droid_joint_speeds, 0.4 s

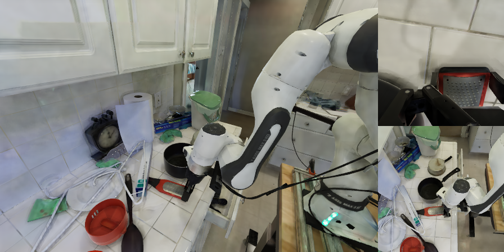R joints 26 25 -5 -137 -6 174 20, 503 206 13, 20 4 -98, -18 98 1, 65. Camera 326 585 585, 39 -77 -50, -88 -48 6

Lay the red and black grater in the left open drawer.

[-0.13, -0.22, 0.13, 0.20, 0.20, -0.86, -0.19, 0.71]
